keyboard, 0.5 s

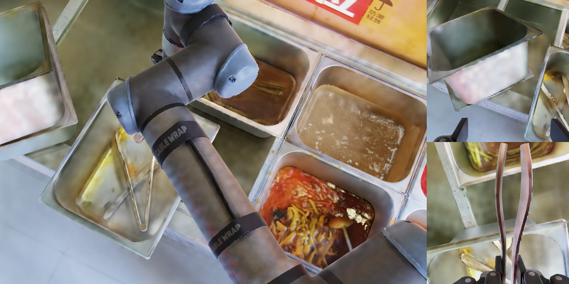R -72 930 385, -12 98 -13, 77 1 -64, 18. L -420 746 214, 7 88 48, 99 -1 -12, 88. Camera 1318, 0 96 29, 100 0 0

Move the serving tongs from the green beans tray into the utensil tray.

R> a66 f15 s74 e15 l1 x17
